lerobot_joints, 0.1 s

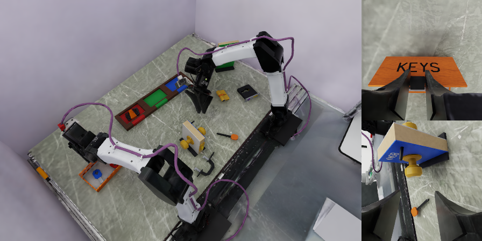R joints 19 116 82 -55 -65 -28, 277 -52 111, -29 86 -42, 58 -20 -79, 57. L joints 13 104 80 -25 5 6, 459 398 133, 67 6 -74, 9 -100 0, 24. Camera -47 446 939, 36 -41 -84, -75 -67 0
{"right_j1.pos": 19.1, "right_j2.pos": 116.2, "right_j3.pos": 81.7, "right_j4.pos": -54.8, "right_j5.pos": -64.8, "right_j6.pos": -27.9, "right_grip.pos": 63, "left_j1.pos": 12.8, "left_j2.pos": 103.7, "left_j3.pos": 80.3, "left_j4.pos": -25.1, "left_j5.pos": 5.0, "left_j6.pos": 6.2, "left_grip.pos": 26}

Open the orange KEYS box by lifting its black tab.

{"right_j1.pos": 19.1, "right_j2.pos": 116.2, "right_j3.pos": 81.7, "right_j4.pos": -54.8, "right_j5.pos": -64.8, "right_j6.pos": -27.9, "right_grip.pos": 63, "left_j1.pos": 11.8, "left_j2.pos": 113.8, "left_j3.pos": 97.4, "left_j4.pos": -40.4, "left_j5.pos": 3.6, "left_j6.pos": 6.1, "left_grip.pos": 24}
